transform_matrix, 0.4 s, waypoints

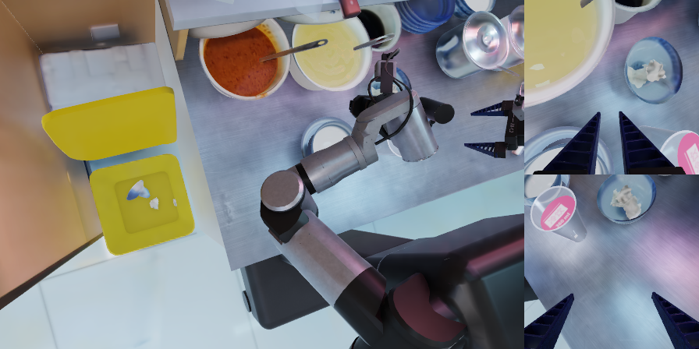R 243 -355 140, 28 51 -81, 73 -66 -17, 103. L 377 -66 117, 35 -38 -86, -29 -91 29, 26. Camera 278 495 887, -1 -30 -96, -25 -92 29
right matrix: 0.621 0.733 0.277 0.243 0.551 -0.659 0.512 -0.355 0.558 -0.165 -0.813 0.140; gripper: 0.103
left matrix: 0.890 -0.293 0.350 0.377 -0.150 -0.912 -0.382 -0.066 0.431 0.287 -0.855 0.117; gripper: 0.026

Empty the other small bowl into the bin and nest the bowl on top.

right matrix: 0.621 0.733 0.277 0.243 0.551 -0.660 0.511 -0.356 0.558 -0.165 -0.814 0.140
left matrix: 0.833 -0.278 0.477 0.408 -0.063 -0.906 -0.418 -0.119 0.549 0.318 -0.773 0.104; gripper: 0.027
